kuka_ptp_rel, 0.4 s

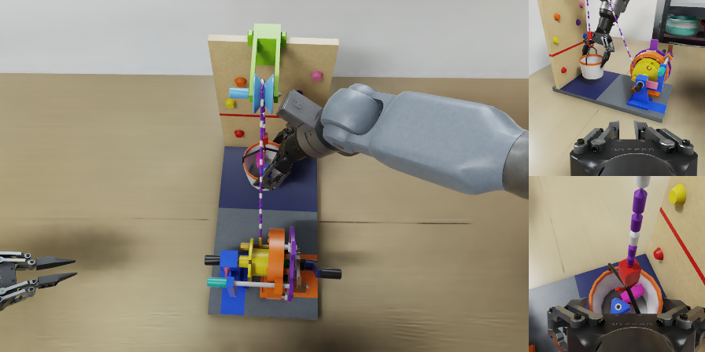R joints 42 67 -101 78 89 -22 -21, 584 5 98, 18 47 -86, 93 -37 -1, 103. L joints -10 9 70 -95 -63 -19 63, 343 331 178, 30 -84 -46, -94 -35 3, 21. Camera 152 1 913, 45 0 -90, 0 -100 0

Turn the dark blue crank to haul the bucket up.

R: PTP_REL {A1 0.06, A2 -0.12, A3 -0.07, A4 0.13, A5 -0.02, A6 0.03, A7 0.00}
R: GRIP(103.2)
L: GRIP(19.8)
